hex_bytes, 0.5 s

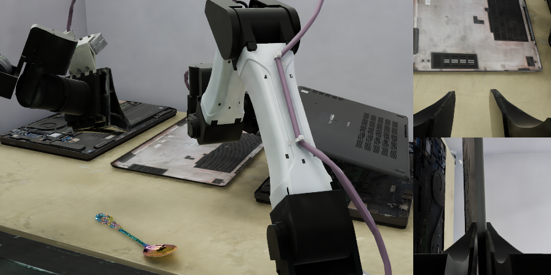R 158 292 1004, 83 2 56, 5 -100 -2, 7. L -161 292 923, 55 33 77, 84 -27 -48, 32. Camera 418, 0 33 94, 100 0 0

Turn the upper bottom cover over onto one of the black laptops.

7FA80580D802802801FFF7F37F78018037EE7F8A43
